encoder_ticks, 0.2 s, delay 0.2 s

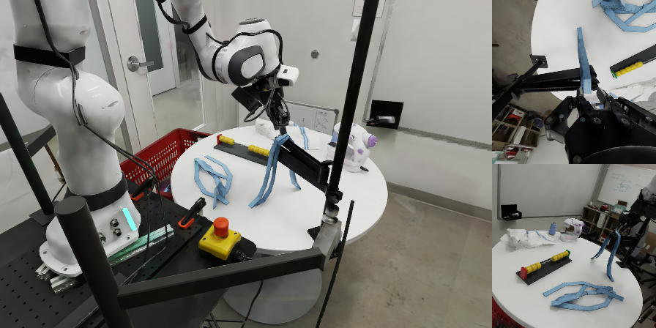R joints -3 8 -18 -144 -5 170 18, 510 -207 285, 28 -16 -95, 56 83 2, 38. Camera -259 -560 687, 71 45 -54, 53 -85 0
2010,2141,1838,415,1996,3983,2253,38

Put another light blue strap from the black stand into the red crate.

1981,2177,1866,411,2014,4036,2177,37
